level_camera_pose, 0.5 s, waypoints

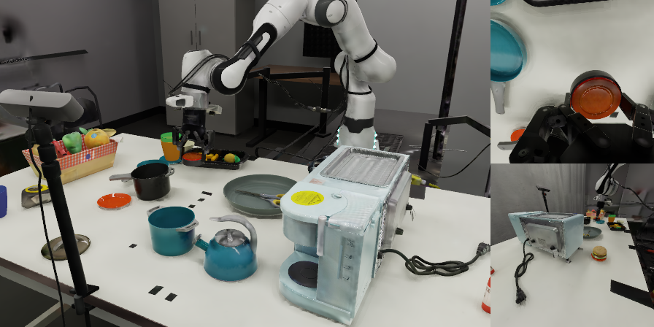R -172 467 1264, -6 99 -15, 96 2 -28, 72. Camera 555, 0 36 93, 100 0 0
R457617566494599485596502472072

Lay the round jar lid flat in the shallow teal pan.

R445617574495599485596500471032
